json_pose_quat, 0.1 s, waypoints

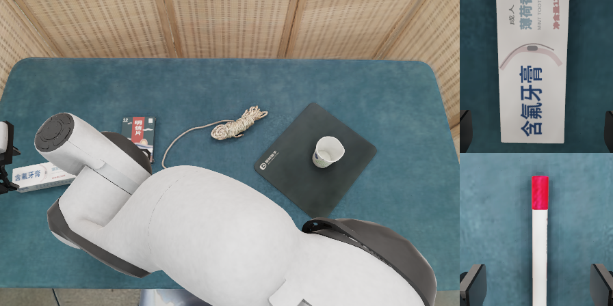R 423 219 98, -1 -10 -100, -100 6 0, 66. L 460 525 106, -1 0 -100, -97 -23 1, 85. Camera 233 -21 857, 36 1 -93, 3 -100 0
{"right": {"position": [0.423, 0.219, 0.098], "rotation": [0.037, 0.686, -0.726, 0.033], "gripper": 0.066}, "left": {"position": [0.460, 0.525, 0.106], "rotation": [0.003, 0.783, -0.622, -0.001], "gripper": 0.085}}

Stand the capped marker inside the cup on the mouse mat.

{"right": {"position": [0.419, 0.235, 0.098], "rotation": [0.028, 0.683, -0.730, 0.024]}, "left": {"rotation": [0.004, 0.781, -0.625, 0.000]}}
